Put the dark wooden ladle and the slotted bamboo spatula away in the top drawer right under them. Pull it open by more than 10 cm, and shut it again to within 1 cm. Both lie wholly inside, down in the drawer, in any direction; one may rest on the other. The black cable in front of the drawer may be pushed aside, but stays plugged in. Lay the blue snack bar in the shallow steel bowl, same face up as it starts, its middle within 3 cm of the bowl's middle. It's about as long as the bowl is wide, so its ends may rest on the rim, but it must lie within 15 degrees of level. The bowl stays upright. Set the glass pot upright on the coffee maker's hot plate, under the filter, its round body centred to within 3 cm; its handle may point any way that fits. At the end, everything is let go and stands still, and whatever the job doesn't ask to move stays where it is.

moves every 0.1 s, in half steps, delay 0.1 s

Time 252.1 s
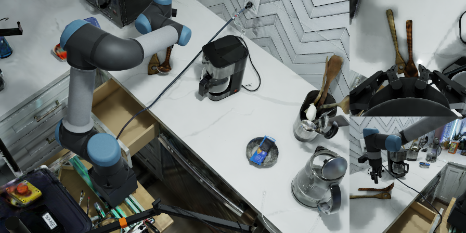C559 R488884576500600499598500482063

R518500509500492500500
R511500504
R506502501
R506502501
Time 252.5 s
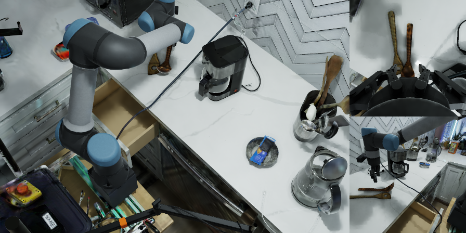C559 R490883578500600499599500488065

R506502501
R506500501
R504500502
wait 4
R501514502
R501530502
R501562504
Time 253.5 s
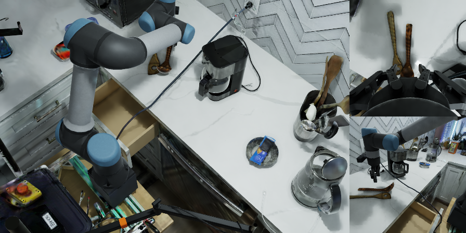C559 R491885579500600500599500488065

R501584504
R500592503
R498584501
R497562500
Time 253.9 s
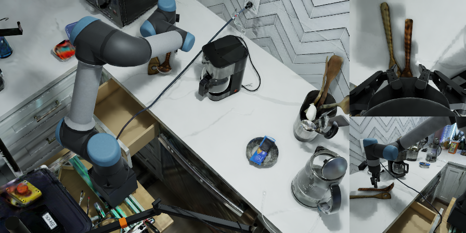C559 R492898580500600500599500488065

R497548500
R496532498
R496528498
R495516497
